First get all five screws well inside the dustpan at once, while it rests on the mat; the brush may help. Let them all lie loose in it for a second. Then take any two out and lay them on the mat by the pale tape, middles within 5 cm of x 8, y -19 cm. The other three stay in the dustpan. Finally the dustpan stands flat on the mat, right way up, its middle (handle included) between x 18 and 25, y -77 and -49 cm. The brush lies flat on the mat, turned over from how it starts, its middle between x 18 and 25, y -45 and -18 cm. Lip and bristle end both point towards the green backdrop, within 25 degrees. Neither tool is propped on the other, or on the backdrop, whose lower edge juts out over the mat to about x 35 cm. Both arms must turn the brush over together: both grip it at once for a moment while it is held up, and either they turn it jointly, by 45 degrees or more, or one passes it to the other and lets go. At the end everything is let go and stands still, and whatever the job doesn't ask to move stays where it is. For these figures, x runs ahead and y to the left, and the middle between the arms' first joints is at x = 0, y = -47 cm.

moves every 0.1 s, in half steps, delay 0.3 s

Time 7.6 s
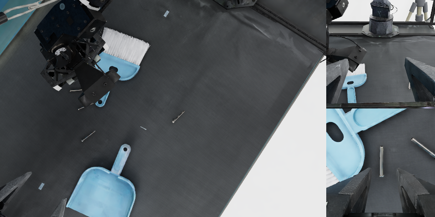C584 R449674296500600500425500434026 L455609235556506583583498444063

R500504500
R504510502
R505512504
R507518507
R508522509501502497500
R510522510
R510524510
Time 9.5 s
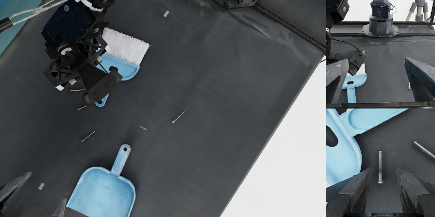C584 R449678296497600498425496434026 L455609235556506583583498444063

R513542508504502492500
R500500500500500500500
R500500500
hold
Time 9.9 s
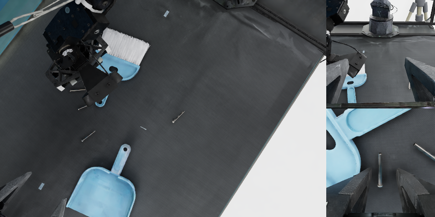C584 R449680296497600497425496434026 L455609235556506583583498444063

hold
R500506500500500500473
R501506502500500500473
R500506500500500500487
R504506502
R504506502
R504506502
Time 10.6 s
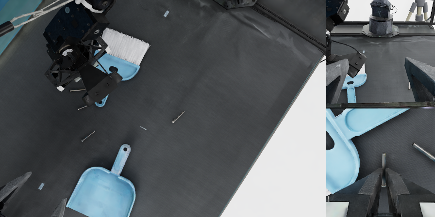C584 R448680296496600497425495434002 L455609235556506583583498444063

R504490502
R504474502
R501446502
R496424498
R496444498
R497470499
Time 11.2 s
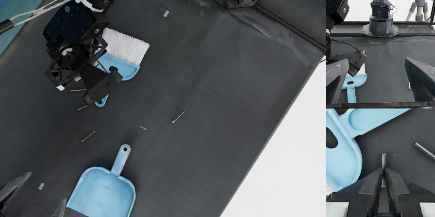C584 R449678296497600498425496434002 L455609235556506583583498444063

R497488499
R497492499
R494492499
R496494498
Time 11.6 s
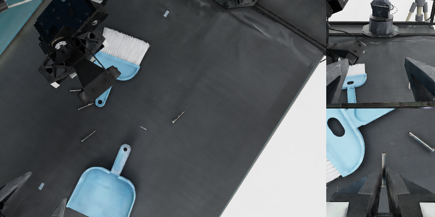C584 R449670296497600497425496434002 L455609235556506583583498444063

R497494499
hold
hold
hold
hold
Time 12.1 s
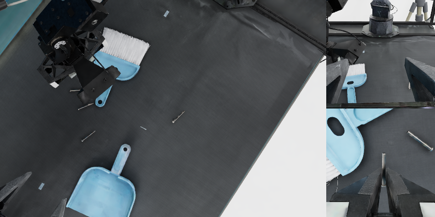C584 R449670296497600497425496434002 L455609235556506583583498444063

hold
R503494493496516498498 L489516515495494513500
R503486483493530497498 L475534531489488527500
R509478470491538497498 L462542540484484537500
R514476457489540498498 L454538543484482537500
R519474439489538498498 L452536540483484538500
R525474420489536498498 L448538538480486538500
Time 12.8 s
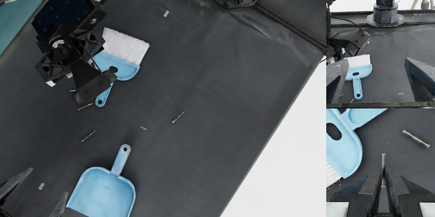C584 R449668295497600495418495443002 L453614237552515584584504447063

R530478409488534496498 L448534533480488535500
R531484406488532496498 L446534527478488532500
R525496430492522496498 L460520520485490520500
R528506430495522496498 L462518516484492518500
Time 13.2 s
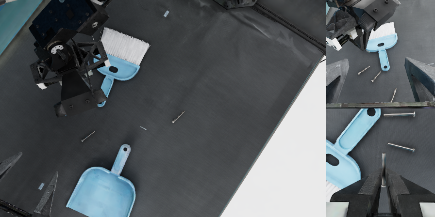C584 R450663287496599489406493468002 L445622243539536585586520452063

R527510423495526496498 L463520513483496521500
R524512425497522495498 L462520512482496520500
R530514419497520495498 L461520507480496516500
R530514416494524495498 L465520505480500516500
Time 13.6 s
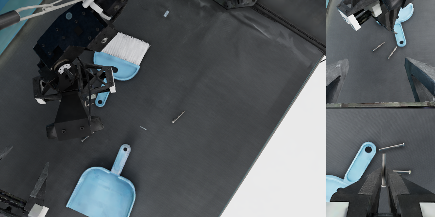C584 R454659274494599484401492486002 L438629246528551581584528453063

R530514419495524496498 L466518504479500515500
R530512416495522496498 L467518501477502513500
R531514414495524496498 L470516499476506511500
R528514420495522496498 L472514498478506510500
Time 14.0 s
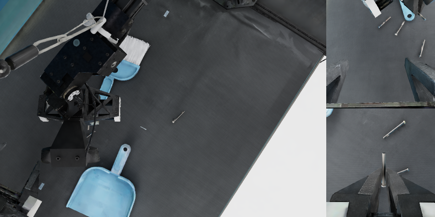C584 R457658262493598481400493502002 L432634246521565573580532448063

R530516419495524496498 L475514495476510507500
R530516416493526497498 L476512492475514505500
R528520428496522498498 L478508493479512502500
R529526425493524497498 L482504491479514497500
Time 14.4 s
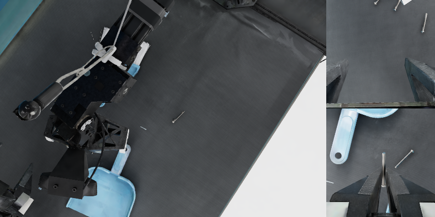C584 R460657249492597478402496519002 L427639245518577561574530440063

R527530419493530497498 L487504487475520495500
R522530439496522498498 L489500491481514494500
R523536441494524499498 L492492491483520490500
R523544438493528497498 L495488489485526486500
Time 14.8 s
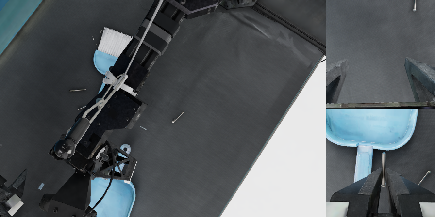C584 R464658236489596475407499536002 L424643243522586547565523428063

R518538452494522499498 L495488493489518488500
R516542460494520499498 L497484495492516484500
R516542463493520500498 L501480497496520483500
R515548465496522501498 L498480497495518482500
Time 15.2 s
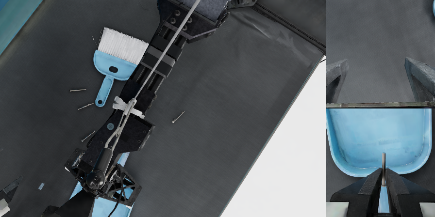C584 R466663227487595473415503552002 L422644240531589533555511417063

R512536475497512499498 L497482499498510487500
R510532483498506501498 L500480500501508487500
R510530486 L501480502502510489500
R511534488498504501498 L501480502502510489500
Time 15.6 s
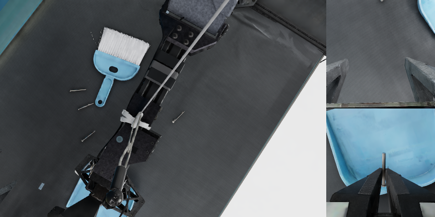C584 R467668222484595472423505564002 L422642239542588524545503411063

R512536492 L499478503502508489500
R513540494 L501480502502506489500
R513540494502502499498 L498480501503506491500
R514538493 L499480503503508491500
